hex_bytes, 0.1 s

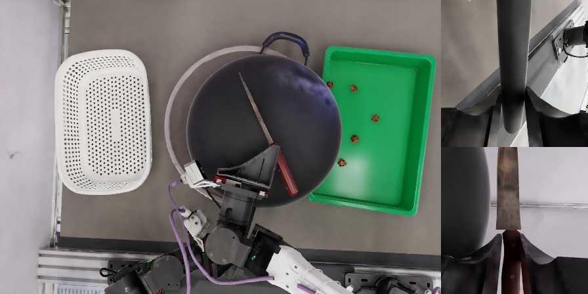R 18 616 20, 25 3 97, 0 -100 3, 23. L -65 773 -209, 83 48 29, 56 -73 -39, 28. Camera 857, -12 99 4, 99 12 0

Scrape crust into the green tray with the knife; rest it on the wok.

800800800800800800FFF800800800800800800FFF
